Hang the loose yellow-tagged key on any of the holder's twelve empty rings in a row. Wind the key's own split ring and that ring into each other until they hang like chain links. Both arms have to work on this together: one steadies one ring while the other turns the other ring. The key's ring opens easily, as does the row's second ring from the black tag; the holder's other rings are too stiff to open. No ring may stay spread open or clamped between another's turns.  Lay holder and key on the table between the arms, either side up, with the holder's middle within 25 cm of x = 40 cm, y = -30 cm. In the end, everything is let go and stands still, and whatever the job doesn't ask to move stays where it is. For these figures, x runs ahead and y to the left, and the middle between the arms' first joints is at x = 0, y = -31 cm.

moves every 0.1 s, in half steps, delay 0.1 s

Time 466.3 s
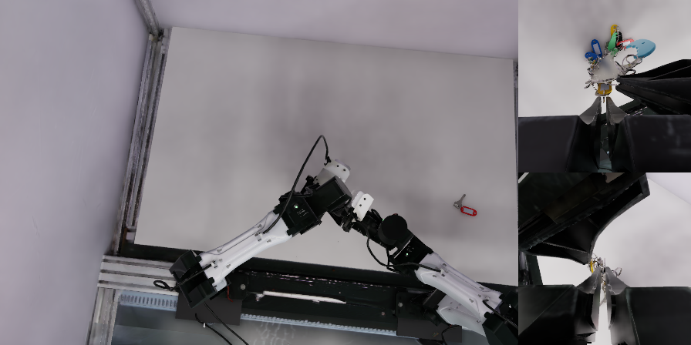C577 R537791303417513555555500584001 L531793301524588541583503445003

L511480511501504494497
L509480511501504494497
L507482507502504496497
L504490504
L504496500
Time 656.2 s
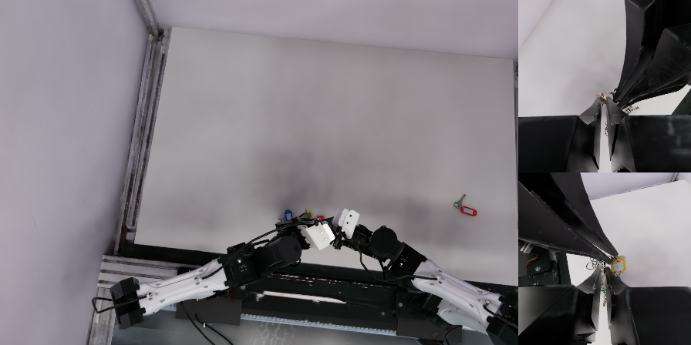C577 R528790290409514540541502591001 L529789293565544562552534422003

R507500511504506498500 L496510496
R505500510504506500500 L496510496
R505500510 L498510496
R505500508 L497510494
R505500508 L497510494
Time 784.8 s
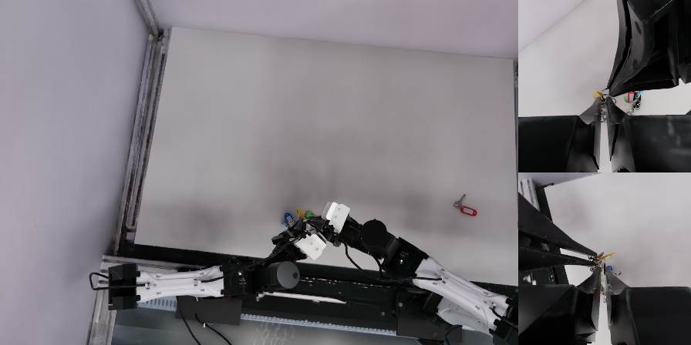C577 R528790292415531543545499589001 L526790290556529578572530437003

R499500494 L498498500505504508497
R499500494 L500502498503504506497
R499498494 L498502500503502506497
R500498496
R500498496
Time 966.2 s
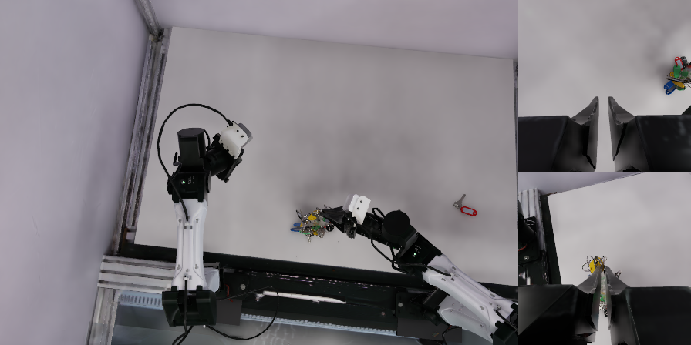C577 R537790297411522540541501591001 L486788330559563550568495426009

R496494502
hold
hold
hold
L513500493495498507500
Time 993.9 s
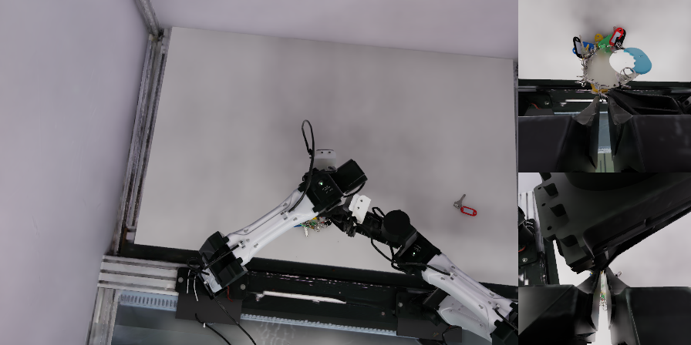C577 R537789297411521541542500591001 L536792296506598516600494497007

L496502496
L496502496
L496502496
L496502496
L496502496
L496500496
L496500496
L496500496
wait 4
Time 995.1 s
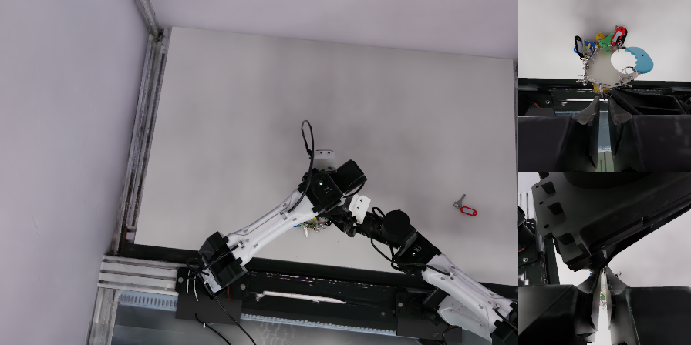C577 R537789297411521541542500591001 L535792296505599516600495497007

hold
L500500500500506498500
L500500500502512498500
L500502500502518498500
L502500500502522498500
L504500502504526496500
L506500503504526496500
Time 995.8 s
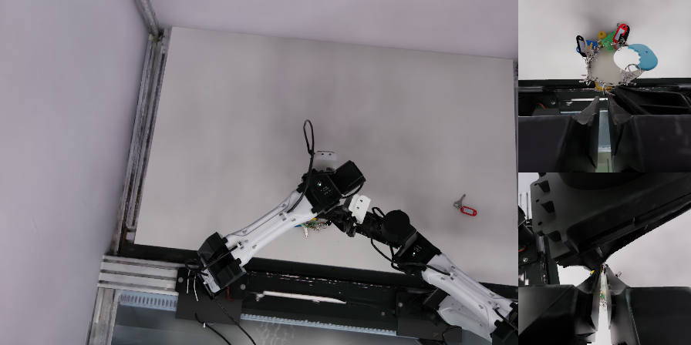C577 R537789297411521541542500591001 L534792295505599515599496489007

L506500503504526496500
L509498505504526496500
L509500505503528494500
L509500505503530494500
L507500505503532494500
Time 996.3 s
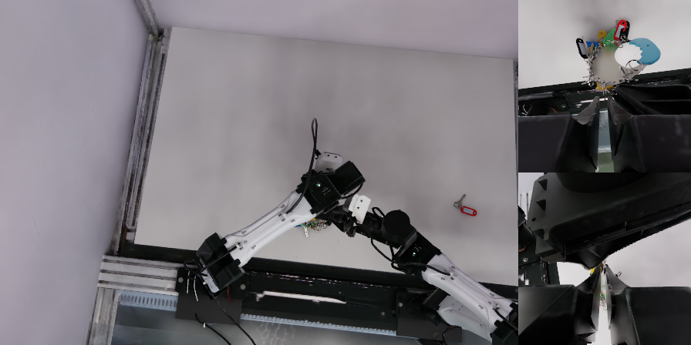C577 R537789297411521541542500591001 L533792294507599514597496475007

L509498507505532493500
L509500507505532493500
L507500509505532493500
L507500509503532494500
L509500509503532494500
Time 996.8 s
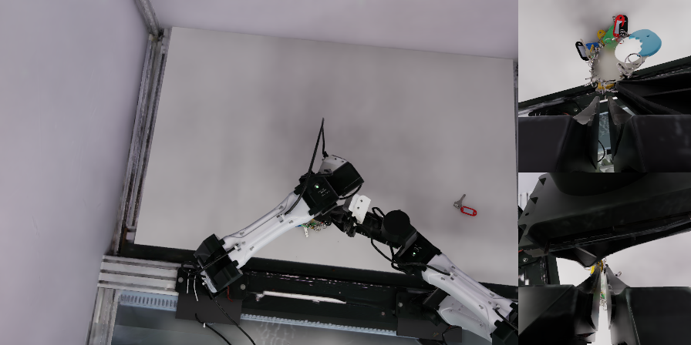C577 R537789297411521541542500591001 L532793294510599514591497459007

L509500509505530493500
L509500509505528491500
L509500509505526491500
L511498511507526489500
L513500513507526489500
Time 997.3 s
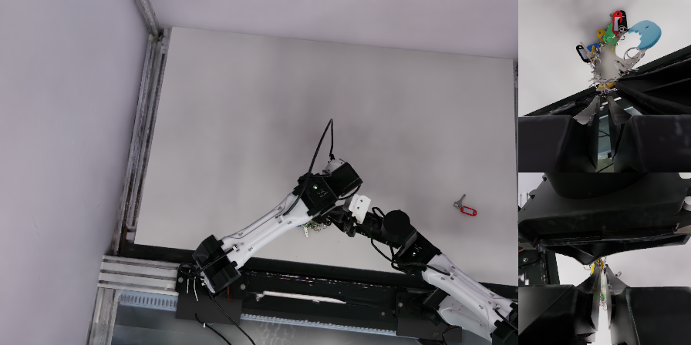C577 R537789297411521541542500591001 L531793294513598513583496445007

L513500513507526489500
L513500513507526491500
L513500513507524491500
L513500513507524489500
L513500511505526489500
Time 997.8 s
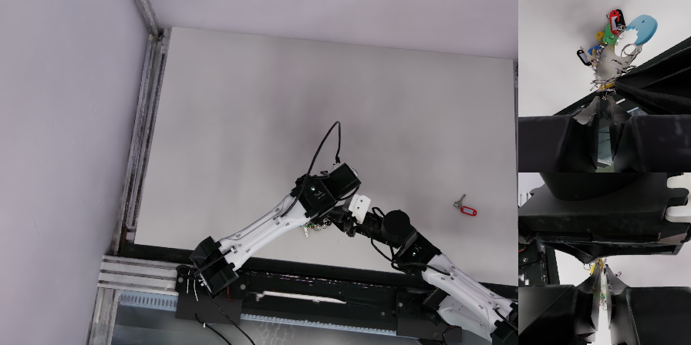C577 R537789297411521541542500591001 L531794294516598513575497434007

L513498511505520489500
L515496512505512489500
L515498510503508492500
L515498510503504492500
L515498510503502492500
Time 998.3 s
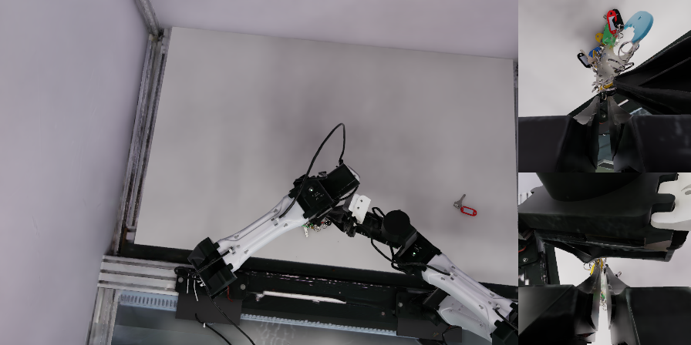C577 R537789297411521541542500591001 L531794294518598512570496428007

L513498511503502492500
L513498509501502492500
L509498507
L507498505
L504498502
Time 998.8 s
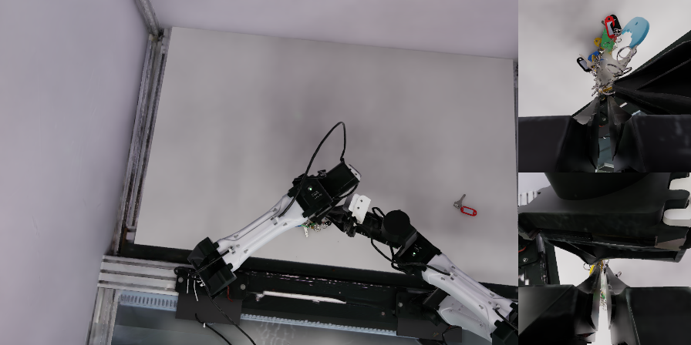C577 R537789297411521541542500591001 L532794295521597512569495428007

L504498502
L504498502
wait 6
L502500502500498498500
L502498502498496496500
L502500504497494492500
L502500504495492490500
L502500504495490490500
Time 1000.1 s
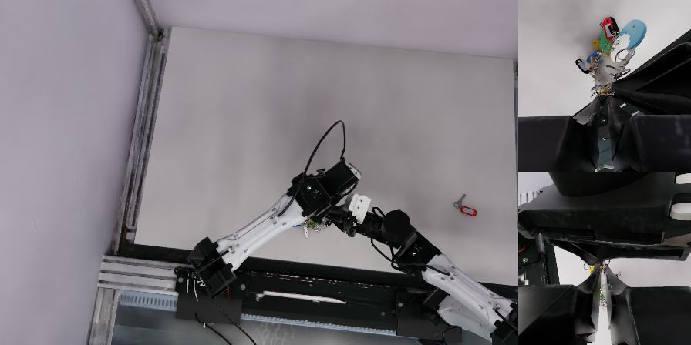C577 R537789297411521541542500591001 L533793296524596512569492428007

L500502500493490491500
L500504498491490493500
L498506496491490493500
L498506496491490493500
L498506496491490493500
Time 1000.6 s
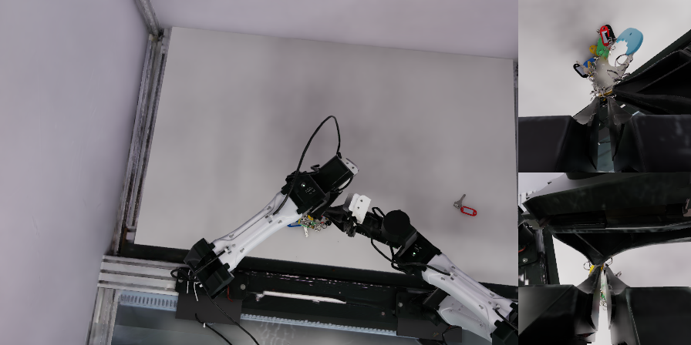C577 R537789297411521541542500591001 L534793297529595511571486431007

L498506496489490491500
L500506496489490491500
L500508496491492495500
L500506496494494497500
L500506496496496498500
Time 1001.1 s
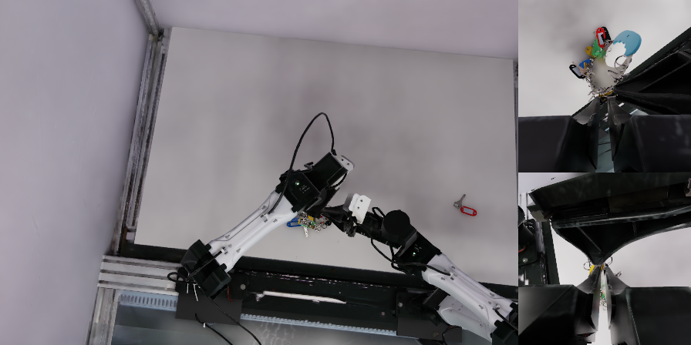C577 R537789297411521541542500591001 L534793297533594510573481434007

L500506496496496500500
L500506496496496500500
L500506496
L500506496
L500506496
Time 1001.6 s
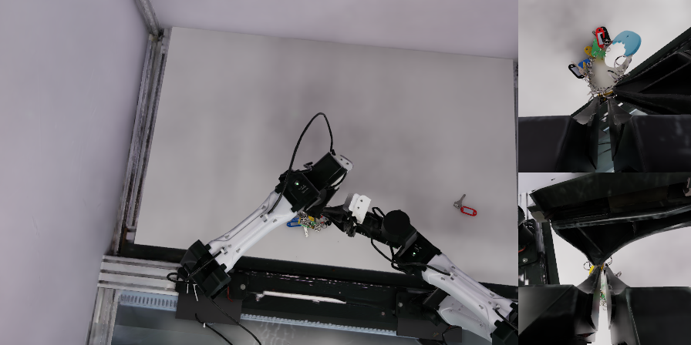C577 R537789297411521541542500591001 L534793297534594509574480435007

L500504498
hold
hold
hold
L498502498500500500492
L498502498500500500492
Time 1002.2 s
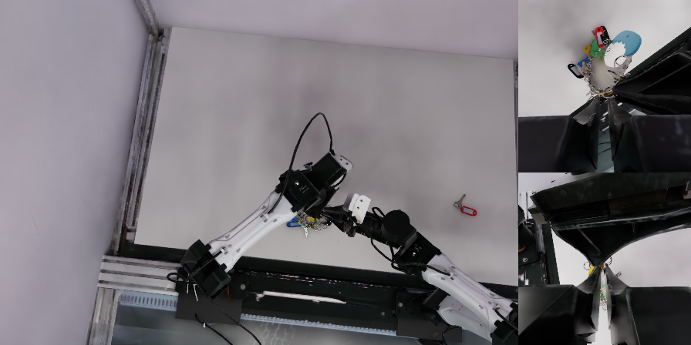C577 R537789297411521541542500591001 L534793297534594508574479436004

hold
hold
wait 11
L498500500504500498497
L498500500506500497497
L498500500508500495497
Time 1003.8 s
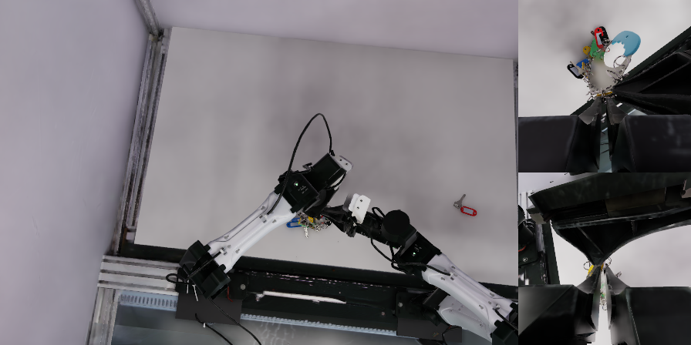C577 R537789297411521541542501591001 L534793297535593509574479436003

L500500500508500495497
L502502502508500495497
L502502502508500495497
R502502504 L502502502510498495497
L502502502510498495497
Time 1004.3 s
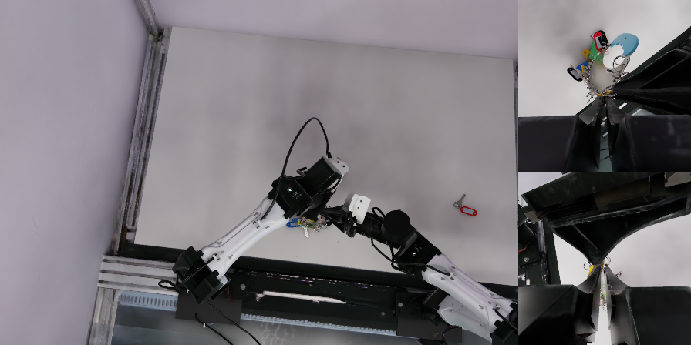C577 R536789297411521540541500591001 L533793296540591513573478435003

L502502504510498495497
L501502506510498497497
L503504506510498497497
L503504506512498497497
L505502508512498495497
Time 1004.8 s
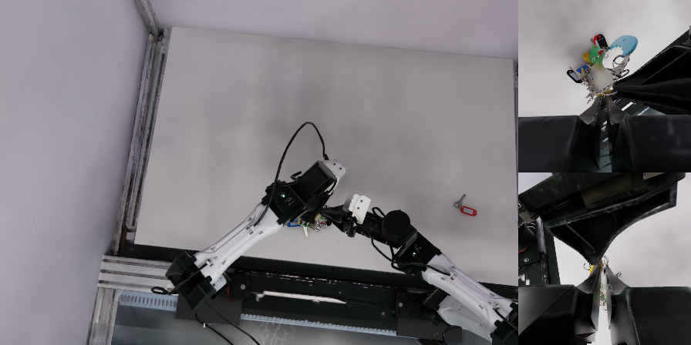C577 R536789297411521540541500591001 L533793296543589517572477435003

L505502508512498495497
L505502508510498495497
L505502508512498495497
L505502508512498497497
L505502508512498497497
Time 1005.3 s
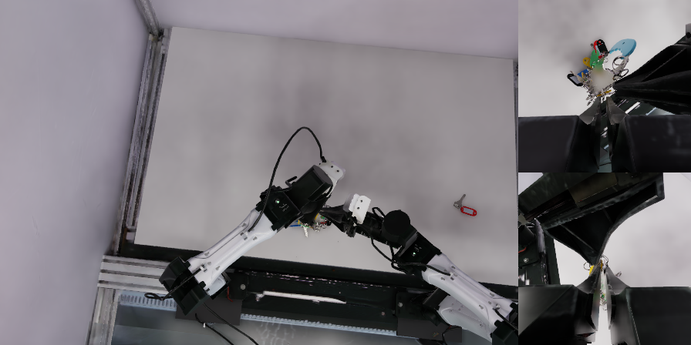C577 R536789297411520540541500591001 L533793296547586522571478434003

L505502508510498497497
L503502506510498495497
L503502506510496495497
L503502506510496495497
L503502506510496495497
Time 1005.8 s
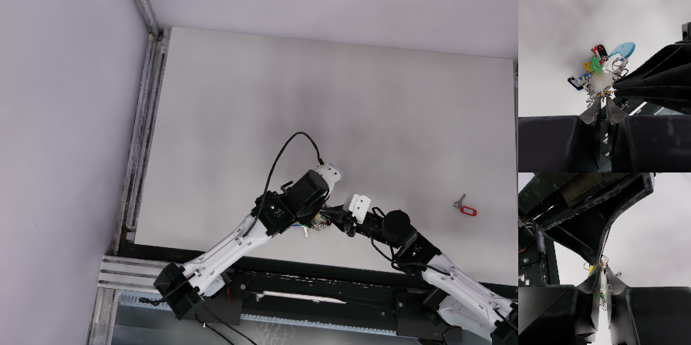C577 R536789297411520541542500591001 L533793296550583525571478433003

L503504506510498495497
L503504506510498495497
L503504506510498497497
L503504506510498497497
L503504506510498497497
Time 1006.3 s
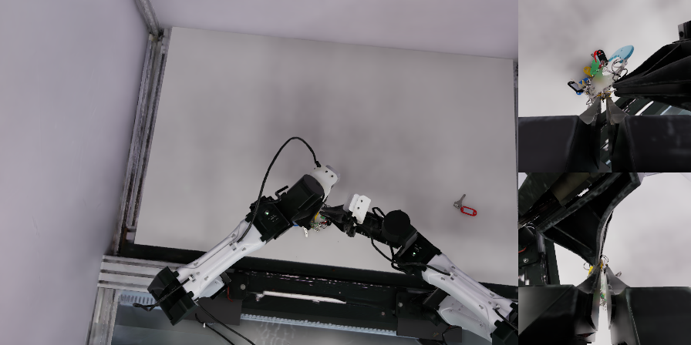C577 R536789297411520541542500591001 L533793296554579530570478432003

L503502506510498497497
L503504506510498497497
L503504506510498497497
L503504506510498495497
L503504506510496495497
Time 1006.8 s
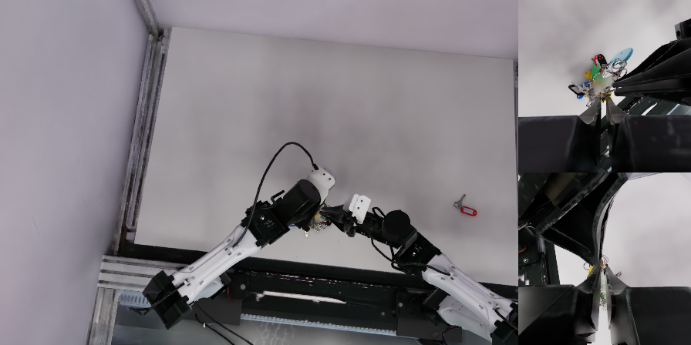C577 R536789297411520541542500591001 L533793296557575534569478431003

L503504506510496497497
L503504506510496497497
L503504506508498499497
L503504506
L503504506
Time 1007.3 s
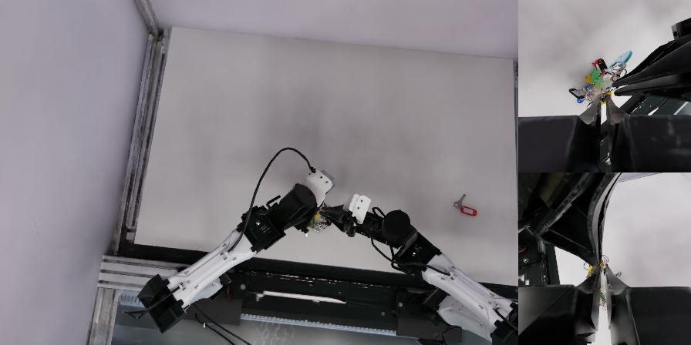C577 R536789297411520541542500591001 L533793296560571537569478431003

L503504506
L503504506
L503504506
L503504506
L502504504
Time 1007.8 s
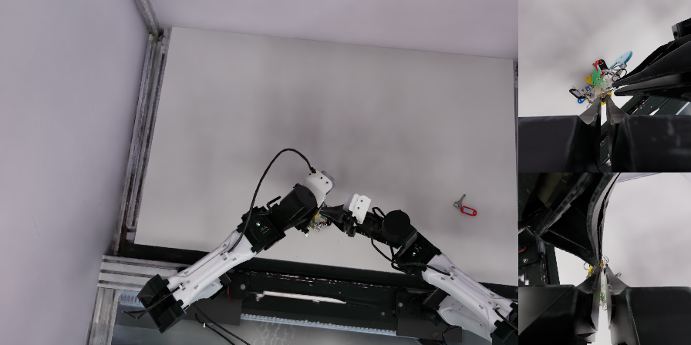C577 R536789297411520541542500591001 L533793296559571538569479431003

L502504504
L502504504
L502504502
R498502496 L500504502
R498502496
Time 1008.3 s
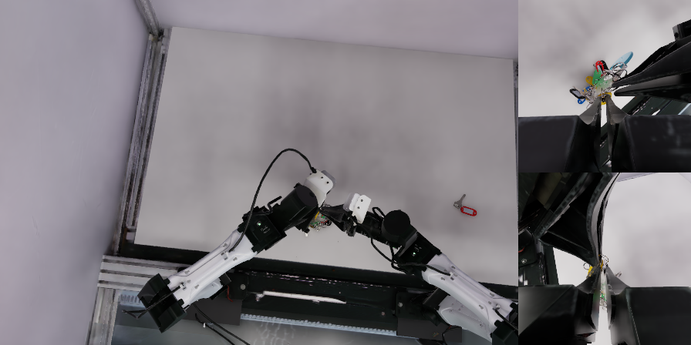C577 R537789298412521542543500590001 L534793297559571538569480431003

R498500496
hold
R498500496
R498500496
R498500496
R498500496
R498500496
R500498496
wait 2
R498500496
R498500496
L500500498500500498497
L500498498502500498497
L500498500504498496497
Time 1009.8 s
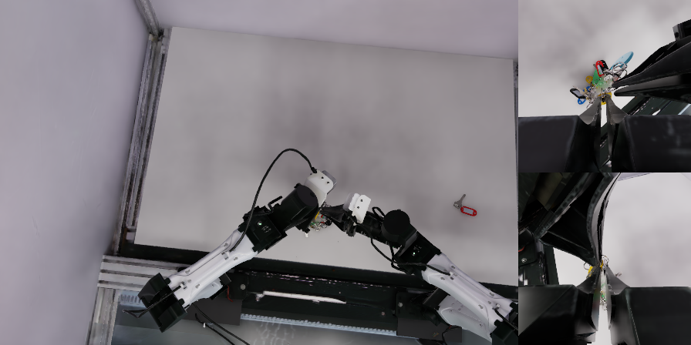C577 R537790298411521541542500591001 L534794297559571538569480431003

L500496500505498493497
R498494500 L498492500505498493497
R498494500 L498492502505496493497
R500494502 L498492502505496493497
R500494502 L498492504507496493497
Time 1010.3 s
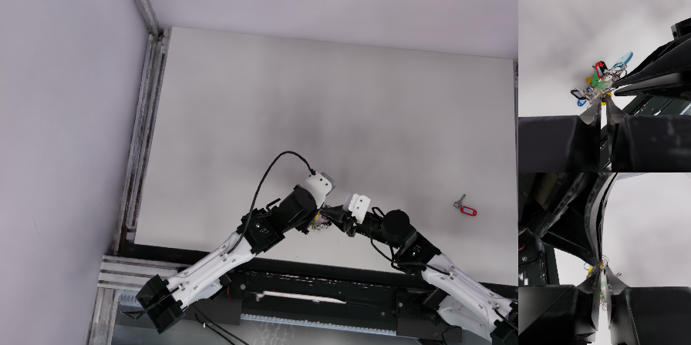C577 R537790297411522541542500591001 L534794296560569539569480430003

R500494502 L498492504507496493497
R500494502 L499492506509496493497
R500494502 L499492506509496493497
R500494502 L499490506509494491497
R500494502 L499492506509494491497
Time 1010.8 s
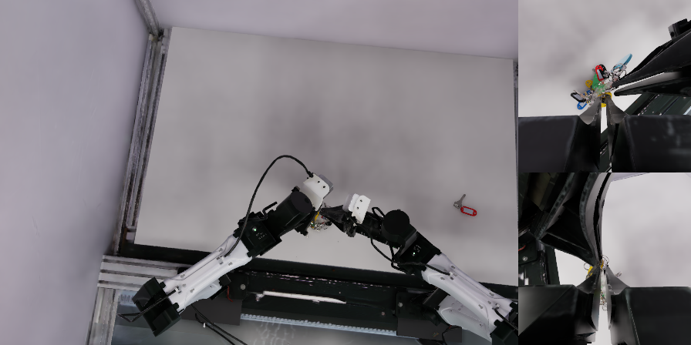C577 R537790297411522540542500591001 L534794296563566542568480430003

R500494502 L499492506509494491497
R500494502 L499492506509496491497
R500496502 L499490508507496493497
R500494502 L499492506507496493497
R500494502 L499492506507496493497
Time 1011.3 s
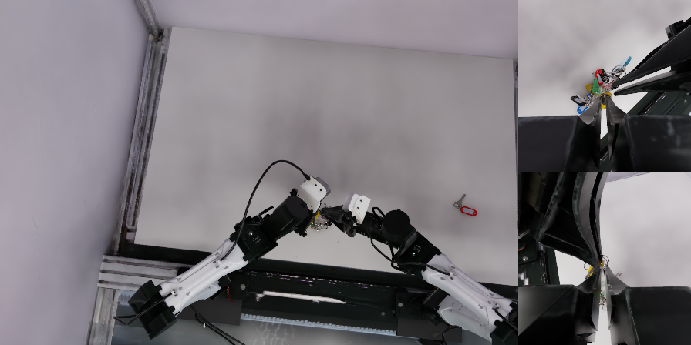C577 R537790297411522540542500591001 L534794296565561545568480429003

R500494502 L501492506509496491497
R500494502 L499492506509496491497
R500496502 L499492506509496491497
R500494502 L499492506509496491497
R500494502 L499490506509496491497
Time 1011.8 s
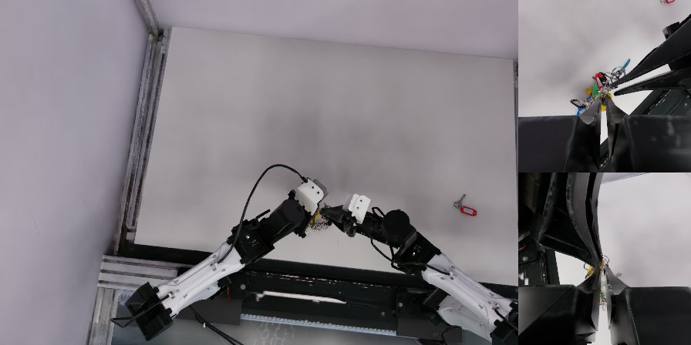C577 R537790297411522541542500591001 L534794297568557547567480429003

R500496502 L499492506509496491497
R500496502 L499492506509496493497
R500496502 L501492506509496493497
R500496502 L501492506509496493497
R500496502 L499492506509496491497
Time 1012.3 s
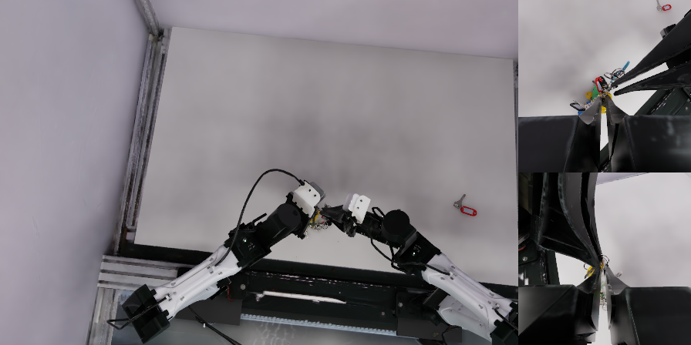C577 R537790297411522541542500591001 L534794297570551550567480428003

R500496502 L499492506509496491497
R500496500 L499490506509498491497
R498496500 L499492506509498493497
R498496500 L499492506509498493497
R500496500 L501492506509498493497
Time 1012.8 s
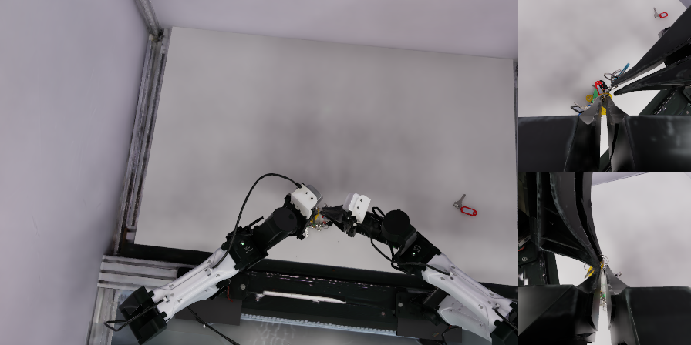C577 R537790297411522541542500591001 L534794297572547552566479428003

R498496500 L500490504509498493497
R498496500 L499490506509498493497
R498496500 L499490506511498493497
R498496500 L499490506511498491497
R498496500 L500490504511498493497
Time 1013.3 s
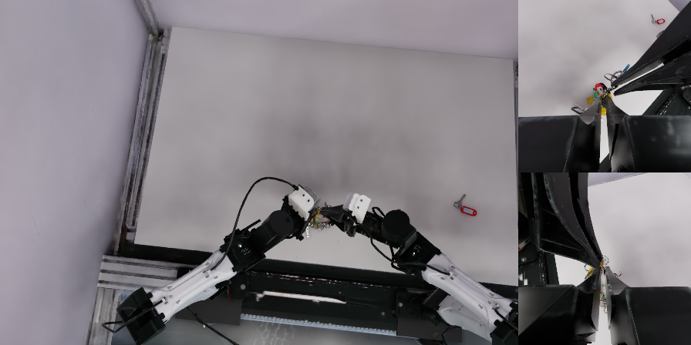C577 R537790298412522541542500591001 L534794297573541554565479427003

R498496498 L499490506511498493497
L499492506511498493497
L499492508511498493497
L501492506511498493497
L501490506511498493497
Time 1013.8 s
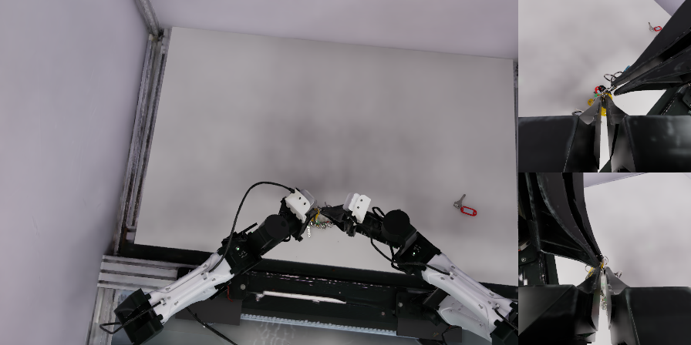C577 R537790298412522542543500590001 L534794297575535556565479427003

L501490506511498493497
R498496498 L499490506510498495497
R498496498 L499490506508500497497
R498496498 L499490506506500499497
L500490504506500499497
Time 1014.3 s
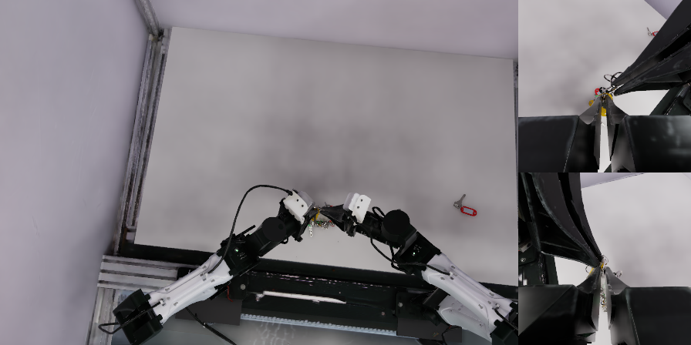C577 R537790298412522542543500590001 L534794297575532557565479427003

R498498498 L500492504
L500492504
L500494502
R498500496 L500494502
R500502496 L500496502
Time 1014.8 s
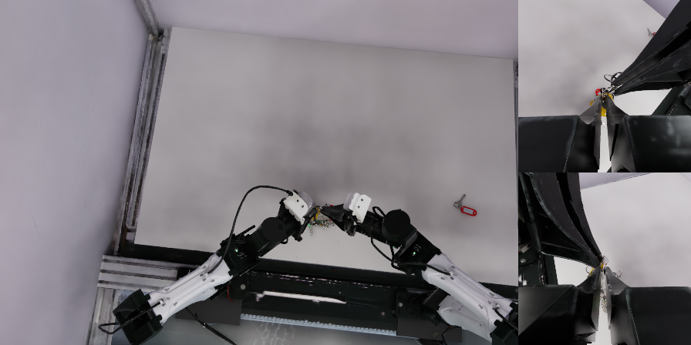C577 R537789298412521542543500590001 L534793298576531558564481426003

R500502496
R500502496
R500502496
R500502496
R500502496
R500502496
R500502496
R500502496
R500502496
R500502496 L502498500500496498497
R500502496 L502498500500492498497
R500504496 L502498500500490498497
R498504496 L498498502498486498497
R498504496 L498500502498484496497
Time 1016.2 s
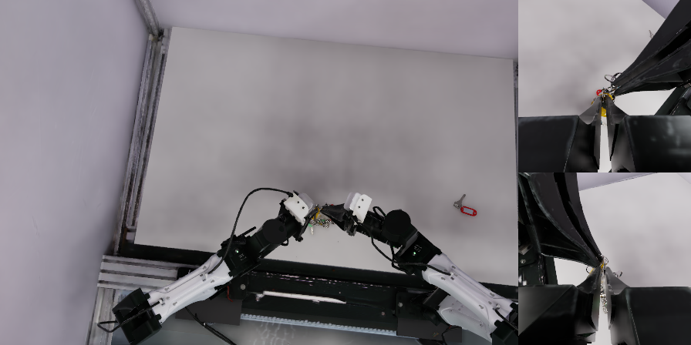C577 R537789298412520542543500590001 L534793298574530560566482427003

R498506496 L498500502496484496497
R500506496 L498500502496484496497
R500504498 L498498502496484496497
R500506498 L500496502495484494497
R500506498 L500496502495484494497
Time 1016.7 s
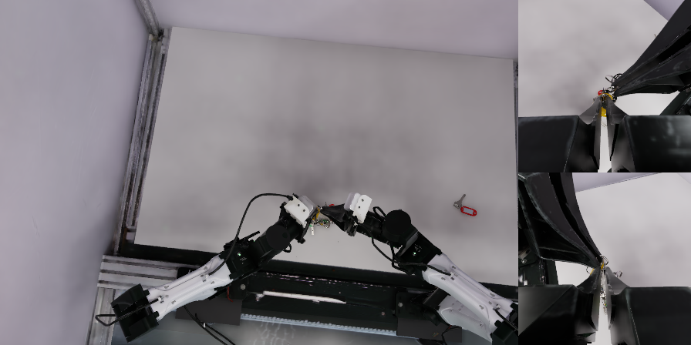C577 R537789298411520542542500591001 L534793297570529565571483432003

R500506500 L500496502495484494497
R500506500 L500496502495482494497
R500506500 L500496502495482494497
R500506500 L500496504495482494497
R500506500 L500494504497486494497
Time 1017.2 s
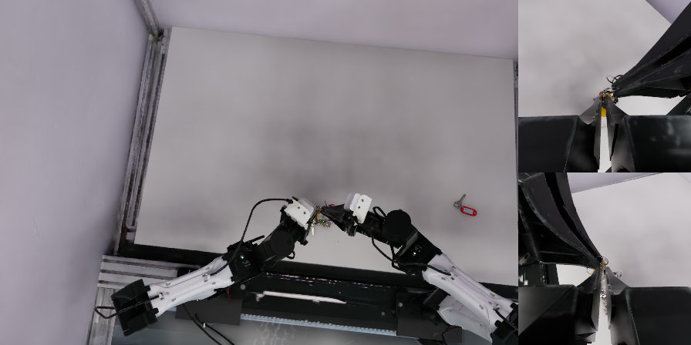C577 R537789298411520541542500591001 L535793297565529570576482437003

R500506500 L500494504499488494498
R500504500 L500494504501488492498
R500504500 L500494504501488492498
R500504500 L500494504503488490498
R500504500 L500494504503488490498
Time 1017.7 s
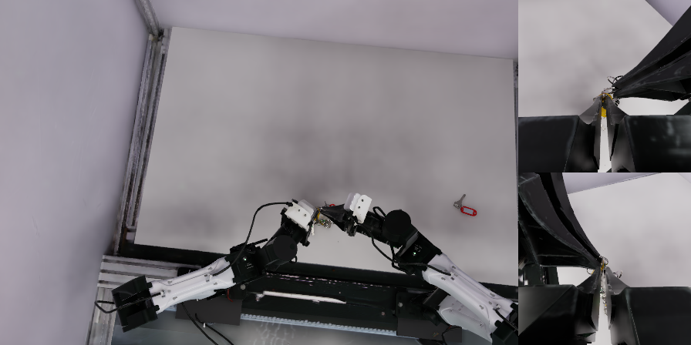C577 R537789298411520541542500591001 L535793297562526574579482441003

R500504500 L500494504503488490498
R500504500 L500494504503488490498
R500504500 L500494504503488490498
R500504500 L500494504503490490498
R500504500 L500494504503490490498
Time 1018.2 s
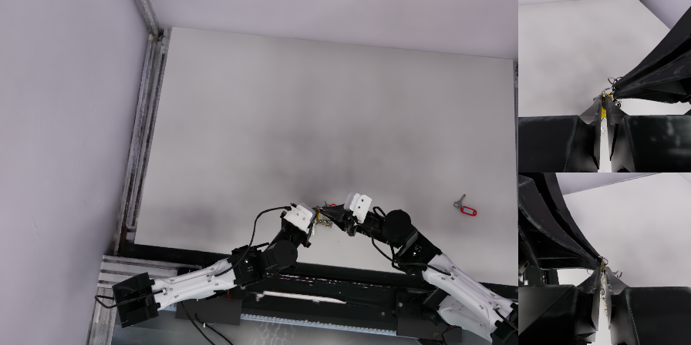C577 R537789298411520541542500591001 L535793298559522578581482444003

R500504500 L500494504503490490498
R500504500 L500494504505490489498
R500504500 L500494504505490489498
R500504500 L500494504505490489498
R500504500 L500494504505490491498
